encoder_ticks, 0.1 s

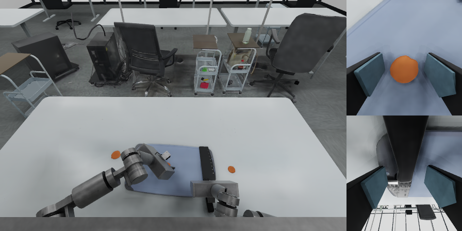R joints 111 -95 15 92 -8 -96 74, 335 -139 27, 46 0 -89, 0 100 0, 57. L joints -103 -104 149 -82 2 71 -11, 428 32 25, 33 -38 -87, -77 -64 -1, 61. Torso joints 18. Base. Camera 71 0 729, 69 0 -73, 0 -100 0
3307,962,2223,3098,1957,961,2887,57,877,867,3749,1116,2070,2853,1917,61,18,0,0,2048

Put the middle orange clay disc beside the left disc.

3310,965,2215,3098,1964,961,2898,47,878,867,3748,1117,2070,2852,1917,51,18,0,0,2048
